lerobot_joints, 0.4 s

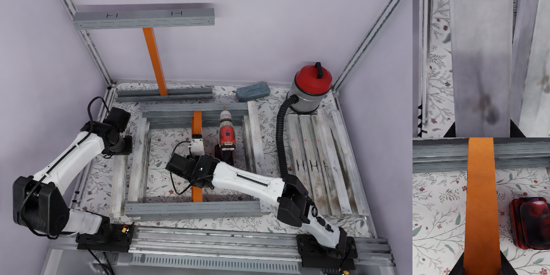R joints 71 136 124 -58 36 60, 269 73 126, 66 7 -75, 8 -100 -2, 30. L joints -13 85 63 -56 -13 -19, 296 370 126, 26 17 -95, 15 -98 -13, 33. Camera -99 15 955, 49 3 -87, 5 -100 -1
{"right_j1.pos": 70.7, "right_j2.pos": 135.9, "right_j3.pos": 124.2, "right_j4.pos": -57.9, "right_j5.pos": 36.2, "right_j6.pos": 59.6, "right_grip.pos": 32, "left_j1.pos": -12.7, "left_j2.pos": 84.7, "left_j3.pos": 63.1, "left_j4.pos": -56.4, "left_j5.pos": -12.5, "left_j6.pos": -19.5, "left_grip.pos": 35}

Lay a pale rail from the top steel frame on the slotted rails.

{"right_j1.pos": 70.8, "right_j2.pos": 135.3, "right_j3.pos": 123.7, "right_j4.pos": -56.6, "right_j5.pos": 35.8, "right_j6.pos": 59.0, "right_grip.pos": 11, "left_j1.pos": -19.6, "left_j2.pos": 86.0, "left_j3.pos": 63.9, "left_j4.pos": -60.0, "left_j5.pos": -21.0, "left_j6.pos": -22.2, "left_grip.pos": 11}
